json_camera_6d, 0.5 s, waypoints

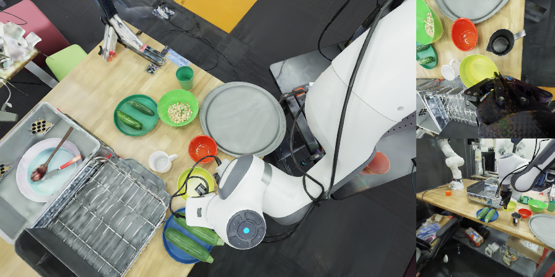R 0 190 711, -18 9 98, 69 72 6, 4. Camera 854, 0 -28 -96
{"arm": {"position": [0.000, 0.190, 0.711], "rotation": [0.700, -0.687, 0.193, 0.691, 0.721, 0.058], "gripper": 0.004}}

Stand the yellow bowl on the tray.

{"arm": {"position": [0.042, 0.020, 0.723], "rotation": [0.986, -0.162, 0.044, 0.163, 0.987, -0.007], "gripper": 0.000}}
